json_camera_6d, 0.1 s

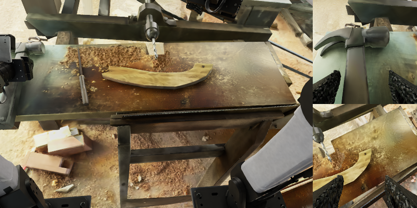R 132 -210 508, 20 8 98, 90 37 -21, 58. L -428 -127 690, -9 -40 91, 100 -2 9, 68. Camera 549, 5 -57 -82
{"right": {"position": [0.132, -0.210, 0.508], "rotation": [0.379, -0.926, -0.007, 0.903, 0.371, -0.215], "gripper": 0.058}, "left": {"position": [-0.428, -0.127, 0.690], "rotation": [0.015, -0.914, -0.404, 0.996, -0.024, 0.090], "gripper": 0.068}}

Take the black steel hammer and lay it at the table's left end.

{"right": {"position": [0.132, -0.210, 0.508], "rotation": [0.379, -0.925, -0.008, 0.903, 0.372, -0.214], "gripper": 0.058}, "left": {"position": [-0.425, -0.134, 0.646], "rotation": [-0.013, -0.934, -0.357, 0.995, -0.046, 0.086], "gripper": 0.068}}
